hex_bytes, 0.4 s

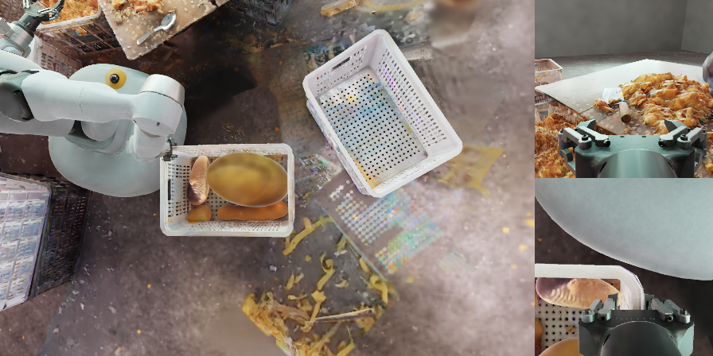R -549 1195 151, -9 99 6, -2 -6 100, 36. L -951 999 727, 39 28 88, 92 0 -40, 102. Camera 1438, -14 99 3, 99 14 0

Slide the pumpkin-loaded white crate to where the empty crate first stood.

83D6D57FB83E7F6795B3D800800800800800800000
